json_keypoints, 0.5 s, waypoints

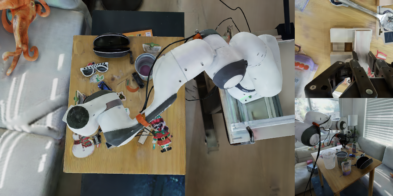R 711 155 51, 0 0 -100, -17 99 0, 24. Camera 528 294 1235, -3 -20 -98, -99 14 0
{"arm": {"points": [711.1, 154.8, 170.9, 715.1, 133.4, 50.8, 707.7, 176.6, 50.9]}}

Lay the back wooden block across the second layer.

{"arm": {"points": [711.5, 154.8, 166.3, 716.6, 122.0, 46.2, 705.3, 188.2, 46.4]}}
